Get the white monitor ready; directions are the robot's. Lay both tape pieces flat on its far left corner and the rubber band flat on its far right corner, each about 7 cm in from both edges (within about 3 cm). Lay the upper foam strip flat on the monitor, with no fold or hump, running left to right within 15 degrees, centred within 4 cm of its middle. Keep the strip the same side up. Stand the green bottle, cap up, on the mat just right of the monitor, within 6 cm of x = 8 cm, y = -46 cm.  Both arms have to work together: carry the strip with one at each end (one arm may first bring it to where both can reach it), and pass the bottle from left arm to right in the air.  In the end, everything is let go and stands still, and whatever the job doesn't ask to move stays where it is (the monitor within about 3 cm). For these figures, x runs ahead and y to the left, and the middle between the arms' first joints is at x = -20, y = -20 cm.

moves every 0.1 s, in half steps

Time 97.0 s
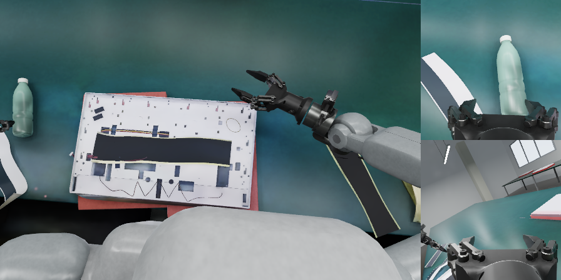C577 R519699336414512550550541576089e631627249 L333749322498590543600500505088e357629224

L516516516500494500500
L533528524498494500500
L540534527498492500500
L534540528498494498500
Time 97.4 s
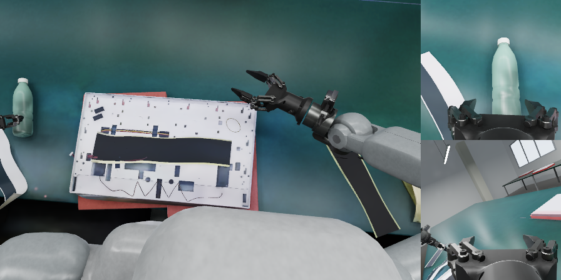C577 R519699336414512550550541576089e631627249 L338754327495590542599500510088e357631228

L524544525498496498500
L506528513
L499528506
L493532509
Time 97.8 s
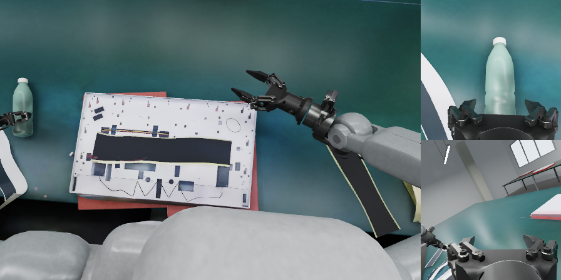C577 R519699336414512550550541576089e631627249 L340759331495591542599500512088e357635233

L499534508
L498520502
L496516501
L499518504
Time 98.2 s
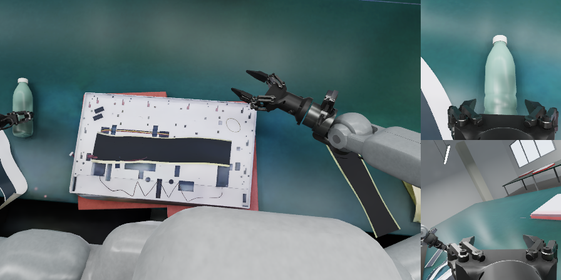C577 R519699336414512550550541576089e631627249 L339763332495591542599500512088e358637237

L501520504
L500516502
L498516500
L500514502
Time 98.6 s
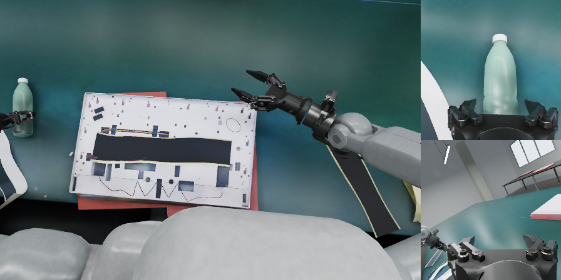C577 R519699336414512550550541576089e631627249 L339766334495591542599500512088e358638239

L500516502
L500512502
L500508498500500500460
L500504498500500500460
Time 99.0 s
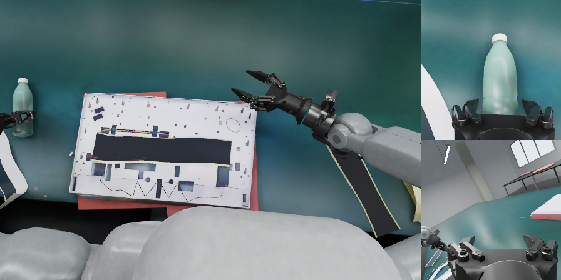C577 R519699336414512550550541576089e631627249 L339767334495590542599500512070e358639240

L499504496498500500460
L499504496498500500460
L501504496498500500460
L501504496500500500460
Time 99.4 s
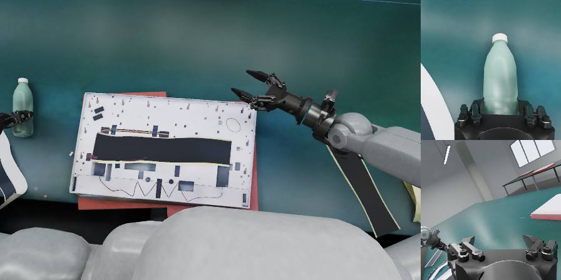C577 R519699336414512550550541576089e631627249 L339767334495590542599500512059e358639240

L499504496500500500460
L499504496
L501504496
L501504496
L499504496
L499504496
L501504496
L501504496
L499504496
L506488497500502500490
L512470496500504498490
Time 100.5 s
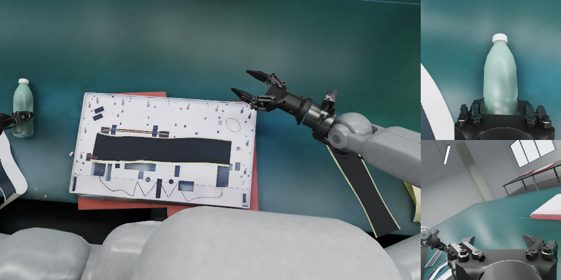C577 R519699336414512550550541576089e631627249 L340766333495591542599500511059e358638239

L518446502504506497490
L522430511508506497490
L532428510505508495490
L536428511507512495490
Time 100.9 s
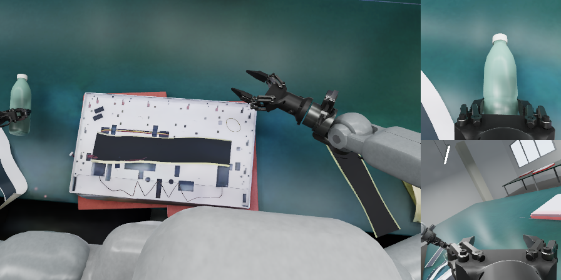C577 R519699336414512550550541576089e631627249 L345754333499590544600498506059e357634232

L540432513509512495490
L543436508507512495490
L552440511509514495490
L554442513511516494490
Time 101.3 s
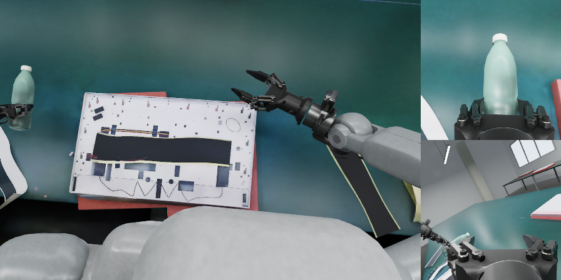C577 R519699336414512550550541576089e631627249 L353743334507588548600494496059e357630225

L558448510511518492490
L560450512511518492490
L562456512511518492490e503478490
L566460511511518492490e501476494
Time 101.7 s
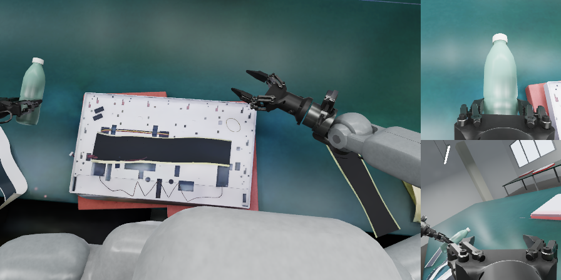C577 R519699336414512550550541576089e631627249 L366734336518583552598490483059e357628222

L567466505509518493490
L568466507511520492490
L568466509511520492490
L566468509511520492490
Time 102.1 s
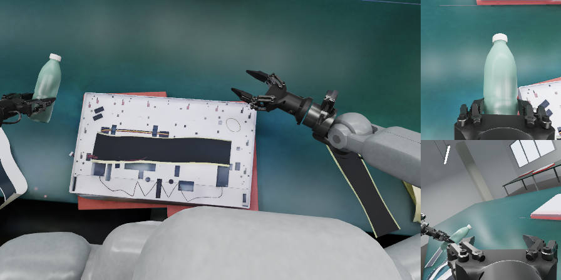C577 R519699336414512550550541576089e631627249 L379729337529579554594486469059e357626221

L568468511513520492490
L568470509513518494490
L570472507511518492490
L572474509511520492490
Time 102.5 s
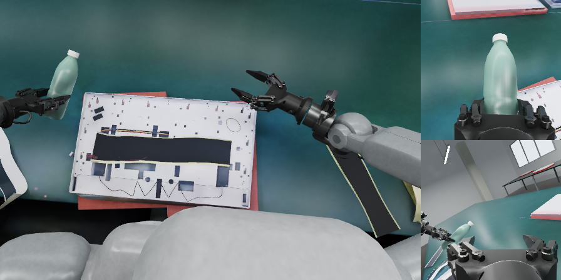C577 R519699336414512550550541576089e631627249 L393725338540573555589484456059e357626221

L572476511511520492490
L576476510511520492490
L574478510513520492490
L576480510513520492490
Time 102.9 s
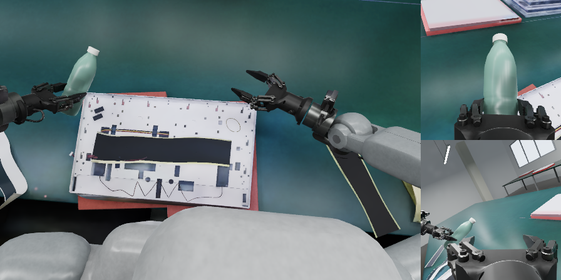C577 R519699336414512550550541576089e631627249 L407721339551567554581484443059e357628223

L576484508511520492490
L576484508511520490490
L574484508511520490490
L573486506511520492490
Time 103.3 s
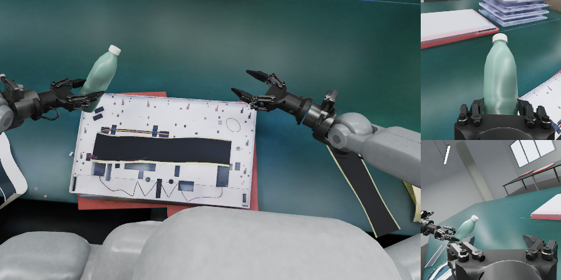C577 R519699336414512550550541576089e631627249 L421719340562560551571484432059e357631228

L574488508511520492490
L576488508511520492490
L574488508511520492490
L572488509511520492490
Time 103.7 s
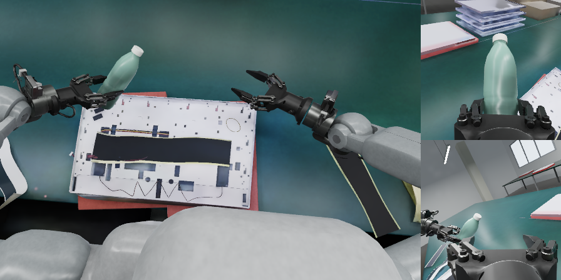C577 R519699336414512550550541576089e631627249 L436718341571554545560486421059e357635234

L572488509511520492490
L572488509511518492490
L572488511511518492490
L572488509511520492490e510544533
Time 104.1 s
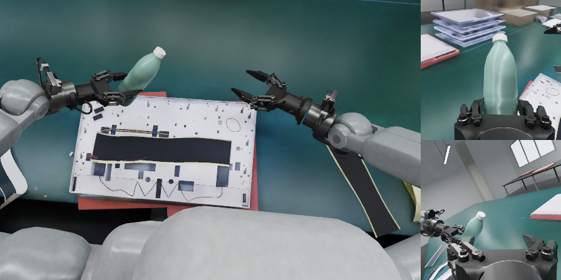C577 R519699336414512550550541576089e631627249 L451717342580547538548489413059e359641242

L570486511511520492490e512550533
L570490509511518490490
L570488509511518490490
L570490509511518492490
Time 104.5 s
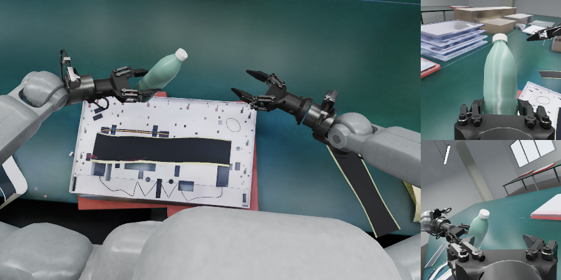C577 R519699336414512550550541576089e631627249 L463716343586541531537492407059e361649248

L570486511511518492490
L570486511511518490490
L570486511511518490490
L568488511511518492490
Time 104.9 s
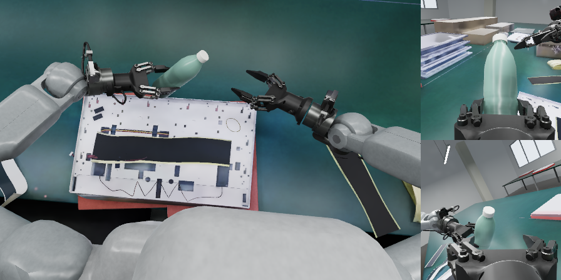C577 R519699336414512550550541576089e631627249 L480715344592534520522497403059e367658258

L564488510511518492490e533546538
L554490509509514495490e530542530
L542492509507510495490
L523492507505506495490
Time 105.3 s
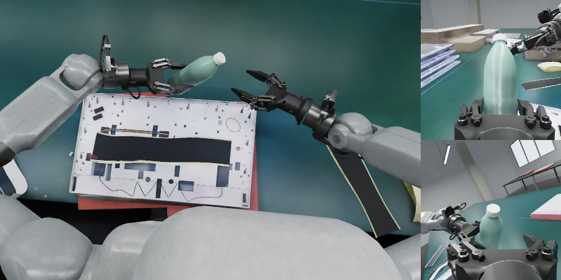C577 R519699336414512550550541576089e631627249 L490714344595530513513502401059e373665264

L519492506504506497490
L519492506504506497490
L523490505504506497490
L519494504504504497490
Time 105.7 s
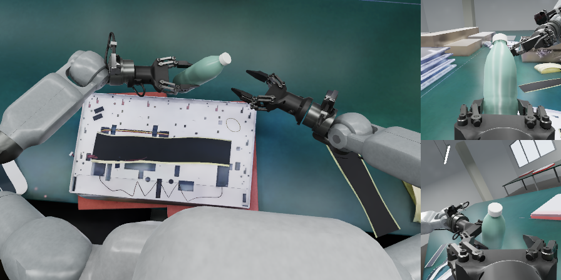C577 R519699336414512550550541576089e631627249 L494713345595528510509503400059e375667267

L515492504504504497490
L513494504504504497490
L513494504
L512494502504504497490
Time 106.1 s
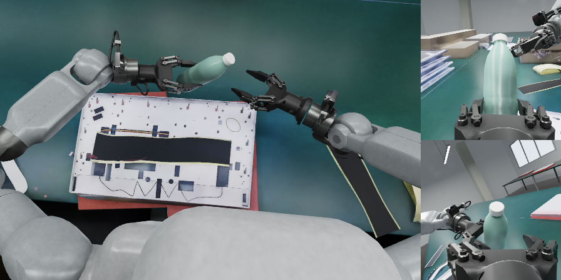C577 R519699336414512550550541576089e631627249 L496713345596527508507505400059e376668268

L512494502
L507494505
L503494504
L501494504
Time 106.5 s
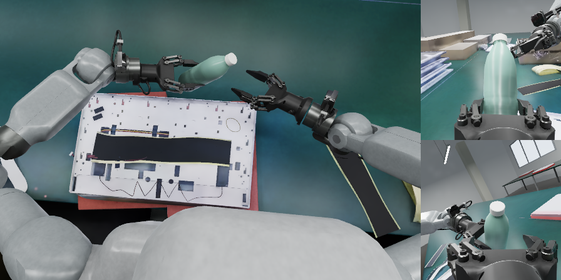C577 R519699336414512550550541576089e630627249 L497713345596527507506505400059e377668269

L502494502
L502494502
L502494502
L502496502
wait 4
R487504506
R472506514502500502500
R454510520
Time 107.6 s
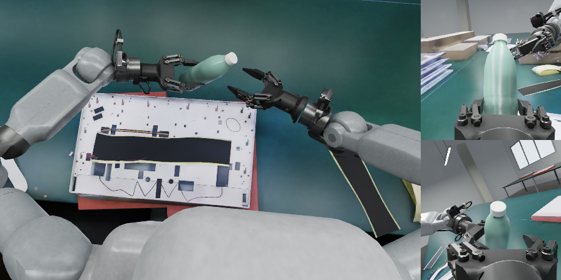C577 R517699338414511550550541576089e629627252 L497713346596526507506506400059e378668270

R449516525
R464512515e487520526
R468510514e490524517
R472508518
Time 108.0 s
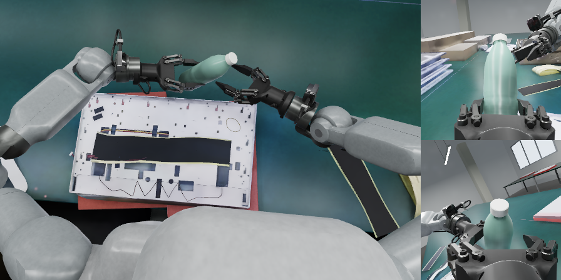C577 R508701342414511550550541576089e626631259 L497713346596526507506506400059e378668270

R468506516
R479504511
R485504510
R487506512e497518504
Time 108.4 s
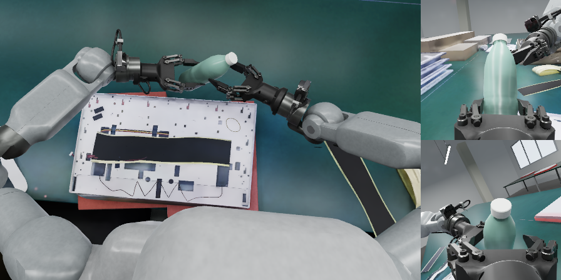C577 R504702344414511550550541577089e623632263 L497713346596526507506506400059e378668270

R485504510e498522502
R489504508
R493506507
R493506507
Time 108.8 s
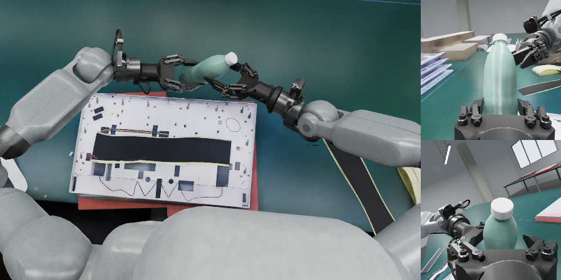C577 R502702346414511550550541577089e623635264 L497713346596526507506506400059e378668270

R493504507
R493502507
R493502507e502516498
R497502504500500500460e503516496
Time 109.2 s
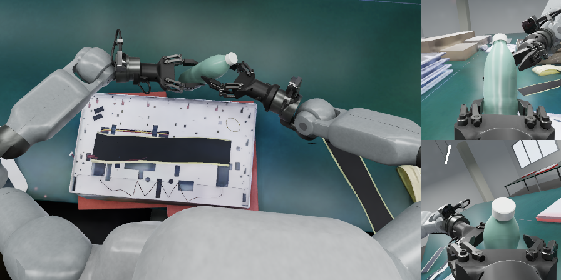C577 R499702346414511549549541577084e622636265 L497713346596526507506506400059e378668270

R503502504500502500460
R504504503500502500460
R500502498500500500460
R500502498500500500460
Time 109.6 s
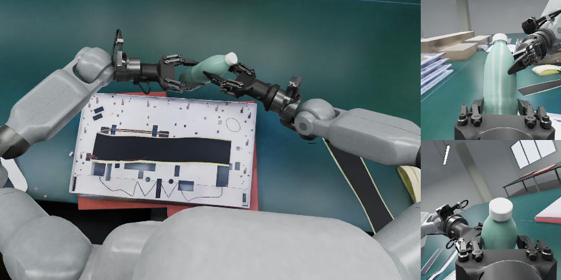C577 R500703347414511550550541576060e622637265 L497713346596526507506506400059e378668270

R500500498500500500460
R500500498500500500460
hold
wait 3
L498500500500500500526
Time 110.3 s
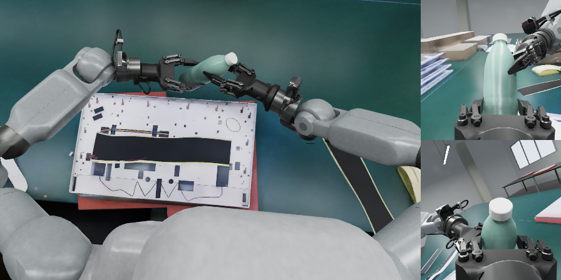C577 R500703347414511551550541576060e622637265 L498712346596526507506506400060e378668270

L498500500500500500526
L498500500500500500523
L500502498500500500508
hold
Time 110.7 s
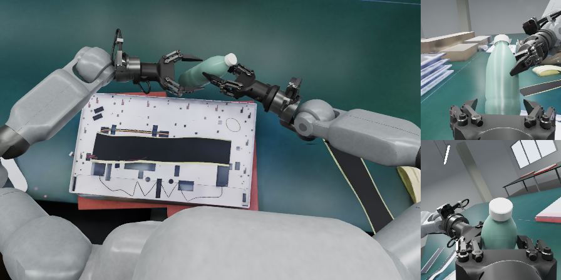C577 R500703347414511550550541576060e623637264 L497712346596526507506506400084e378668270

hold
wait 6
R514500496 L496500499
R529500490 L492498499
R546502482 L488498500
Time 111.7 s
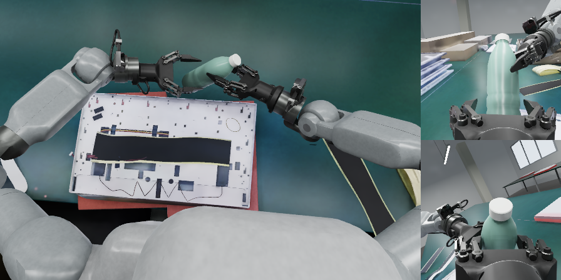C577 R504703346414511550550541576060e624636261 L496712346596526507506506400084e377668269

R555502476500500498490 L486494498
R561504472499500494490 L484494500
R561502470501500492490 L484494500
R558500464501498490490 L484494500
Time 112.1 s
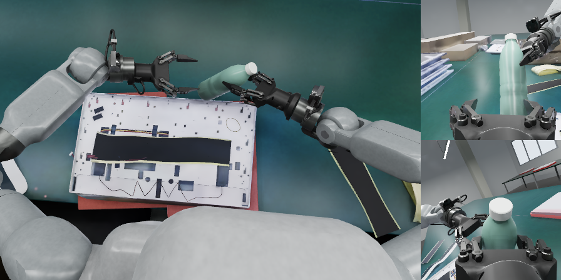C577 R514704339414515549551538577060e630634251 L493712345596526507506506400084e376667268

R557502462500498488490 L482494500
R557502460502500486490 L484494500
R557504458502500486490 L484494500
R555504456502500484490 L484494500
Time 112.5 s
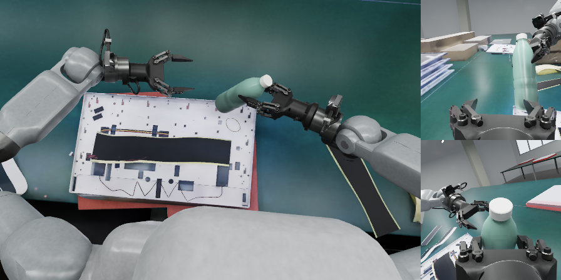C577 R525706330415525547553532578060e635631236 L490711345596526507506506400084e374666267

R554502454502498484490 L484494500
R552500455502500484490 L484494500
R555502456502500484490 L484494500
R552500455502500484490 L484494500
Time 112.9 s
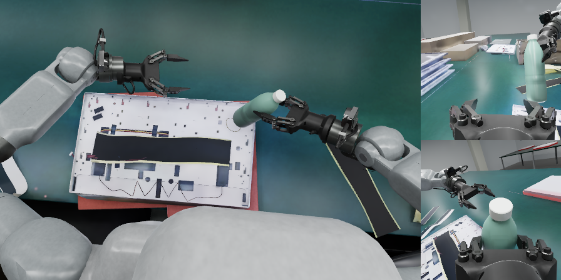C577 R534708322418534545555526580060e637632220 L487710345596526507506506400084e373665265

R553500457502500484490 L484494500
R551498457504500483490 L482494500
R551498459504500483490 L482494500
R551498457504500483490 L482494500
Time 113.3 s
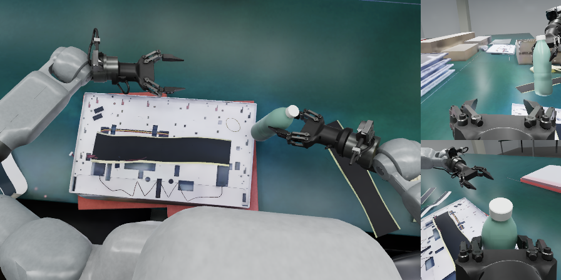C577 R546711310423547543556517581060e636639199 L484709344596526507506506400084e372663264

R553498459504498483490 L484494500
R553502457502498484490 L484494502
R552506455502500482490 L484494502
R550510453502500482490 L482494502
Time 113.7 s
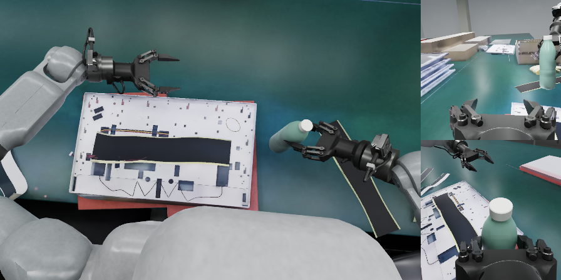C577 R556712301429556542555508583060e631643183 L481708344596526507506506400084e371662263

R548514453502500484490 L482494500
R544526454502500486490 L482494500e497504490
R540534452500500486490 L482494500e497506490
R530546456499500490490 L482496502
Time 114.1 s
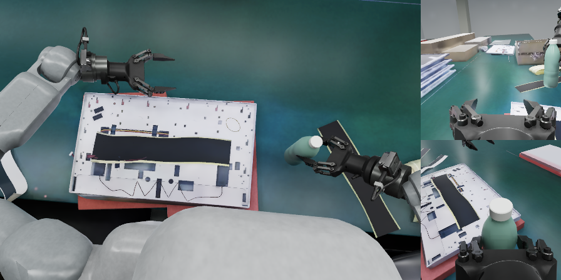C577 R564717292434563542555501584060e626643173 L477707344596526507506506400084e370662261

R521552463499500492490 L482496502
R514566468 L484494500
R505564475 L484494500
R502546482 L490496501
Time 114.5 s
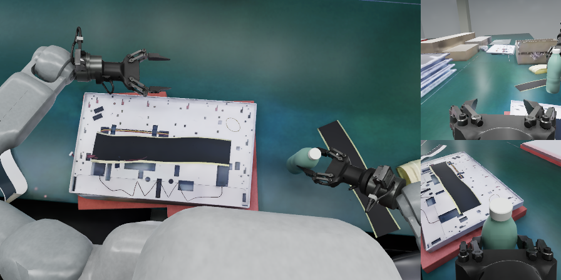C577 R567728287436564542555500583060e625642171 L475706344596526507506506400084e369661260

R500538486 L490496501
R501536492 L490496499
R501538490 L490496501
R499530492 L492498501
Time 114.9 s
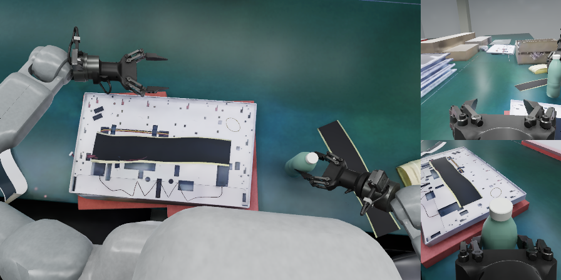C577 R567735286436564542555500583060e626641173 L473706343596526507506506400084e369661259

R499524494 L492496501
R499520496 L492496501
R500518498 L494496503
R500516498 L496498503
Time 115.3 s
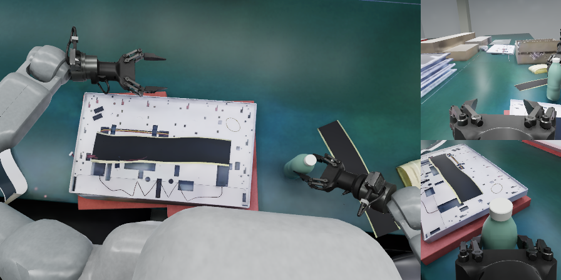C577 R567738285436565542555501583060e627641175 L472706343596526507506506400084e368660259

R498512500 L496498503
R498510500 L496496501
R500510500 L494496501
R500510500 L494496501
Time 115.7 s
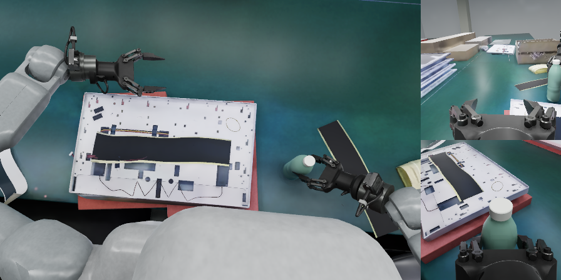C577 R567740285436565542555501583060e628641176 L471706343596526507506506400084e368660259

R500506502
hold
hold
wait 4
R500504500
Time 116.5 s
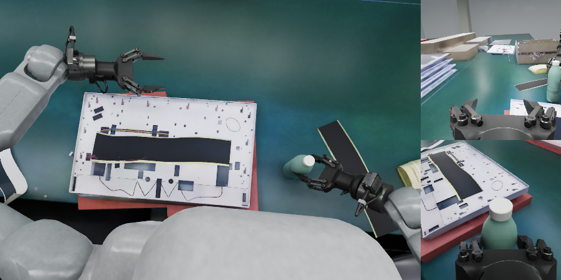C577 R567741285436565542555500583060e628641177 L471705344596526507506506400084e368660259

R500506500
R500508500
R500508500
R500508500
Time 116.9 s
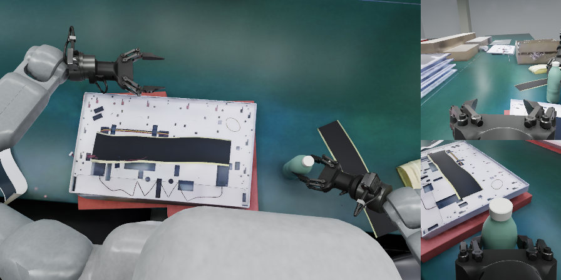C577 R567742285436565542555500583060e629640178 L471705344596526507506506400084e368660259

R500508500
R500500500
R500500500
hold
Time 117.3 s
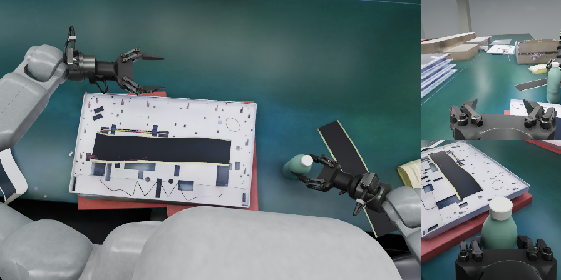C577 R566742285436564542555500584060e629640179 L471705344596526507506506400084e368660259

hold
R500502500500500500531
R500502500500500500531
R500502498500500500528
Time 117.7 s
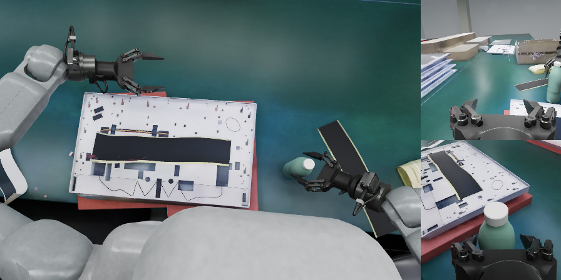C577 R566742286436564542555500584079e629640179 L471705344596526507506506400084e368660259

R502500498500500500510
hold
hold
hold
